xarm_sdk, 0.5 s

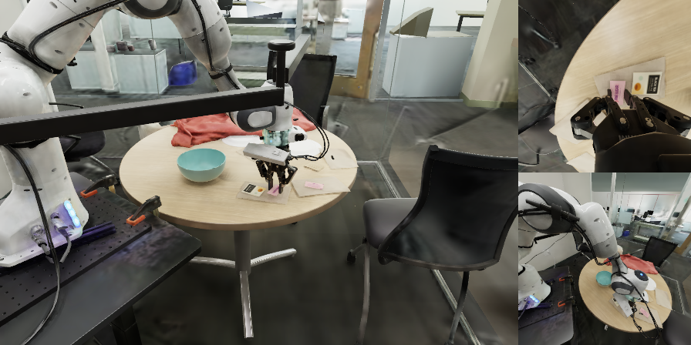R 545 -281 28, 0 0 -100, -9 100 0, 33. Camera -281 -802 632, 71 51 -49, 58 -82 0
arm.set_servo_cartesian([545.2, -280.9, 28.0, -179.9, -0.1, -175.0])
arm.set_gripper_position(325)

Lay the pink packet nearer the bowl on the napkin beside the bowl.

arm.set_servo_cartesian([550.8, -284.6, 27.2, -179.9, 0.3, -175.1])
arm.set_gripper_position(225)
